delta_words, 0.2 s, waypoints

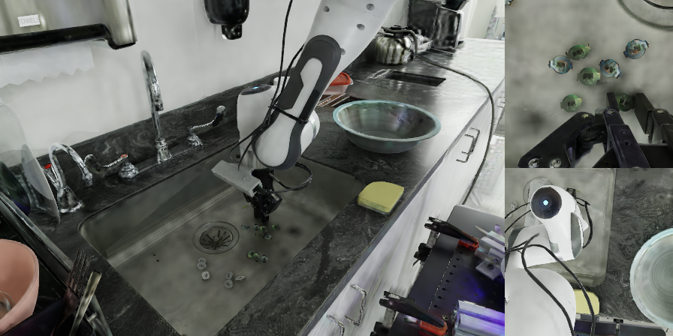R 5 557 675, 1 100 -1, -68 2 73, 21. Camera 572, -2 52 86, 100 3 0

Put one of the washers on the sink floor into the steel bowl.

R up 14 tipaway 0 close 21
